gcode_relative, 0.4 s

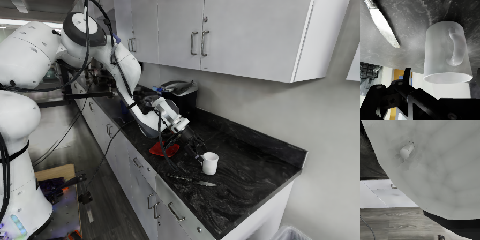R 667 -34 83, 42 -61 -68, 82 58 -2, 88. Camera 178 -562 545, 51 78 -37, 84 -54 2

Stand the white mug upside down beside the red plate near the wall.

G91 G1 X5.6 Y-7.6 Z-10.0 A0.0 B0.0 C0.0 S87.4
